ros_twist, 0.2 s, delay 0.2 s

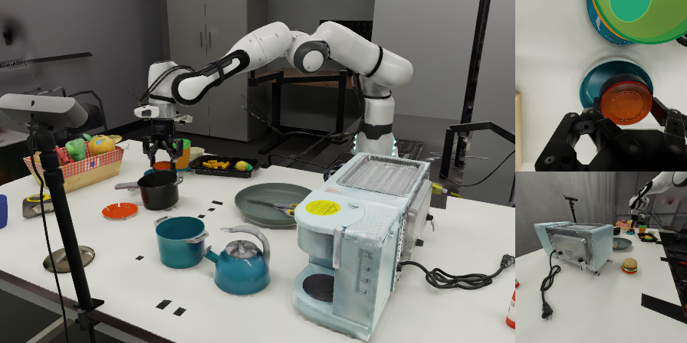R 538 -592 49, 14 2 -99, -13 99 0, 72. Camera 1616 296 555, -84 -41 -36, -44 90 0

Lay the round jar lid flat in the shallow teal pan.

twist: {linear: {x: 0.002, y: -0.004, z: -0.029}, angular: {x: 0.00, y: -0.01, z: -0.04}}
gripper: {position: 0.032}
